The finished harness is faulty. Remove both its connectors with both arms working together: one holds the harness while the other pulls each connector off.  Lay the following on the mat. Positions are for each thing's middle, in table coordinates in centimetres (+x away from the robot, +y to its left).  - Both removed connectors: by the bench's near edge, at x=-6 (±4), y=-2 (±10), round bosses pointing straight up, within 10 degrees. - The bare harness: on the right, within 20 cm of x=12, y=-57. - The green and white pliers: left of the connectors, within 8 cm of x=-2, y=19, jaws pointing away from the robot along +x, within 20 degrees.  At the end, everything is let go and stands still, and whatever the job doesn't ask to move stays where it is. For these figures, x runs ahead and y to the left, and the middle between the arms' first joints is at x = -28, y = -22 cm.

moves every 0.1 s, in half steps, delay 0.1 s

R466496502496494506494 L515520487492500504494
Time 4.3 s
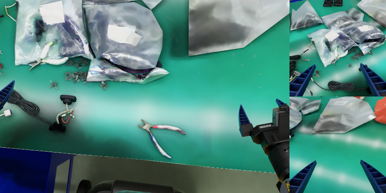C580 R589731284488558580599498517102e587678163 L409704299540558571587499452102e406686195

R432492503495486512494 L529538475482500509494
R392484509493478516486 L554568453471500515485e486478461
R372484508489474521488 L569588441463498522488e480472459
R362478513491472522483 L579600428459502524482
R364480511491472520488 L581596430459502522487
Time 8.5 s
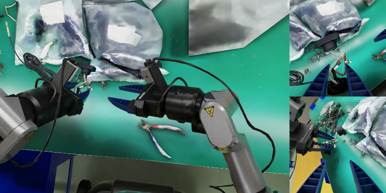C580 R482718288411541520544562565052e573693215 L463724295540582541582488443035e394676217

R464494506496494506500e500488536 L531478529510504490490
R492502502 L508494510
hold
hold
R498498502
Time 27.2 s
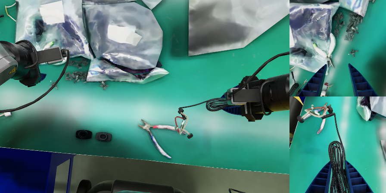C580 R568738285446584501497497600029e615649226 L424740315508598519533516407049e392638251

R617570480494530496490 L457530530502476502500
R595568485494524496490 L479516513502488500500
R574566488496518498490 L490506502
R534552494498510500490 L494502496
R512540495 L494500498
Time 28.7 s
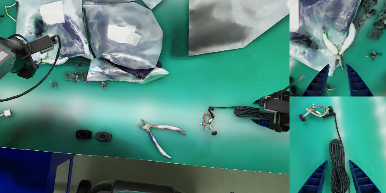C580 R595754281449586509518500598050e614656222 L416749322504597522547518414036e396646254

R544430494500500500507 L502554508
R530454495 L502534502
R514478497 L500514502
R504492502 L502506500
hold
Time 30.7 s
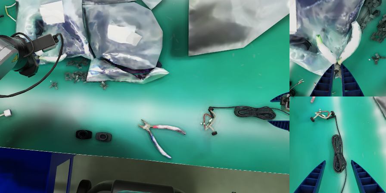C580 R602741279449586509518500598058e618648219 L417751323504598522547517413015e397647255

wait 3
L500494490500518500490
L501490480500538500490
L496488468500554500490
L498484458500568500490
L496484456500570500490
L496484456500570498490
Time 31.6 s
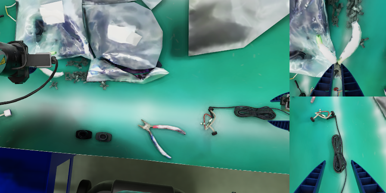C580 R602741279449586509518500598058e618648219 L417747316513598517501517402015e392643251

L496486454500570498490
L494488454500570500490
L496498454500570502490e489508481
L496506456500570502490e491516484
L500516454500572500490
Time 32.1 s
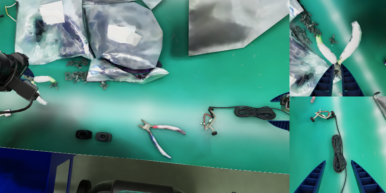C580 R602741279449586509518500598058e618648219 L416744304521598506438518424015e388642246

L500520454500570502490
L496522454500570502490
L498522452500572502490
L498524452500570502490
L500524452500570502490
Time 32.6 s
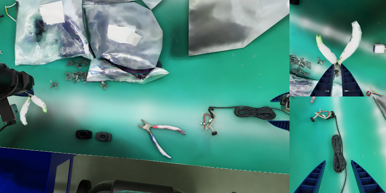C580 R602741279449586509518500598058e618648219 L415749293518598493403517481015e388645244

L500530460500558502490
L498536466500546502490
L501538480498524502490e506532496
L502538492498506500490e508536498
L502522498500500498522
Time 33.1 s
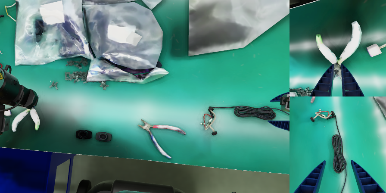C580 R602741279449586509518500598058e618648219 L415756286512598487403515521015e389649244

L498508498500500500522
L500502500500500500516
hold
hold
hold
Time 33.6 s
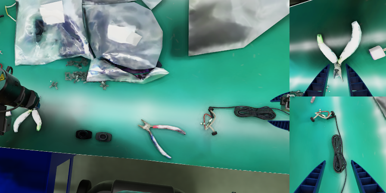C580 R602741279449586509518500598058e618648219 L415758285513598487404516521036e389650243

L500466500500500500508
L500430500500500500508
L498412506502500500511
L500414502502500500507
L498450502
L500486502
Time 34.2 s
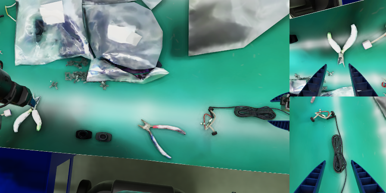C580 R602741279449586509518500598058e618648219 L415742286513598487403516521049e386640241

L500500496
hold
hold
hold
hold
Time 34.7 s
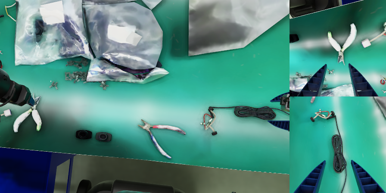C580 R602741279449586509518500598058e618648219 L415741286513598488403515521049e385639241

hold
hold
hold
hold
hold
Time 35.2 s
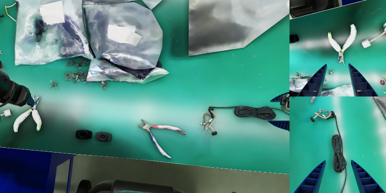C580 R602741279449586509518500598058e618648219 L415741285513598487403515521049e385639241

hold
hold
hold
hold
hold
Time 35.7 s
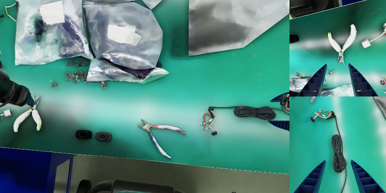C580 R602741279449586509518500598058e618648219 L415741285513598487403515521049e385639241

done
